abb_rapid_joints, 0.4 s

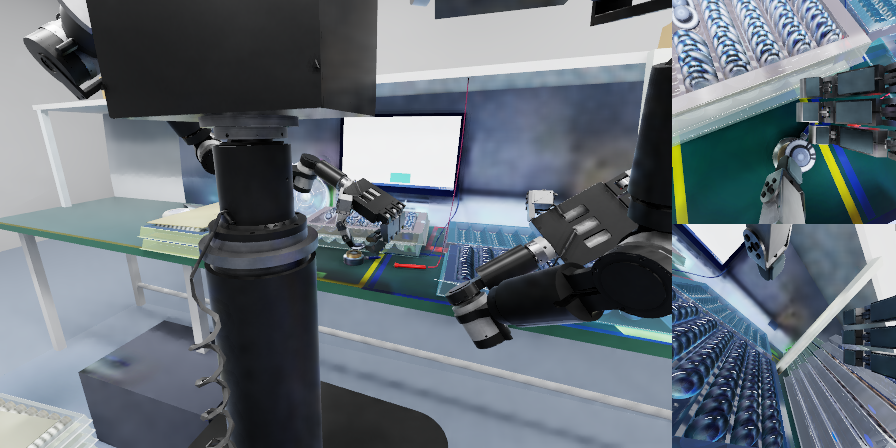R joints 96 -73 -123 -50 86 -127 -10, 344 -467 205, 94 -1 -35, 1 100 0, 114, tips -112 -40 144, -162 -174 130, -137 -196 130, -109 -214 123. L joints -124 -78 -61 46 -85 -67 -74, 389 -4 49, 23 37 -90, 43 -87 -25, 22, tips -112 66 130, -105 108 125, -69 111 122, -48 131 117. Camera -409 -269 353, 88 38 -28, 39 -92 -1
T_ROB_R: MoveAbsJ [96.2,-73.1,-123.1,-50.2,86.3,-127.1,-10.4], vmax, fine, tool0;
T_ROB_R: g_MoveTo 114.0;
T_ROB_R: Set_thumb [-112.0,-40.4,144.1];
T_ROB_R: Set_index [-161.6,-173.8,130.5];
T_ROB_R: Set_middle [-136.8,-196.4,130.2];
T_ROB_R: Set_ring [-109.4,-214.4,123.0];
T_ROB_L: MoveAbsJ [-124.3,-78.5,-60.5,46.4,-84.8,-66.6,-74.3], vmax, fine, tool0;
T_ROB_L: g_MoveTo 21.8;
T_ROB_L: Set_thumb [-111.8,66.4,130.3];
T_ROB_L: Set_index [-105.4,107.8,124.8];
T_ROB_L: Set_middle [-69.4,110.9,122.4];
T_ROB_L: Set_ring [-48.4,131.3,116.6];

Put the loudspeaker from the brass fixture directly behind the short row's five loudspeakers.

T_ROB_R: MoveAbsJ [96.3,-73.4,-123.1,-50.2,86.1,-127.2,-10.6], vmax, fine, tool0;
T_ROB_R: Set_thumb [-111.8,-40.4,144.1];
T_ROB_R: Set_middle [-136.6,-196.1,130.4];
T_ROB_R: Set_ring [-109.0,-214.0,123.2];
T_ROB_L: MoveAbsJ [-125.4,-77.6,-59.6,49.9,-84.3,-67.7,-78.6], vmax, fine, tool0;
T_ROB_L: g_MoveTo 20.4;
T_ROB_L: Set_thumb [-112.0,66.4,130.3];
T_ROB_L: Set_index [-106.0,108.6,124.9];
T_ROB_L: Set_middle [-69.0,110.3,122.1];
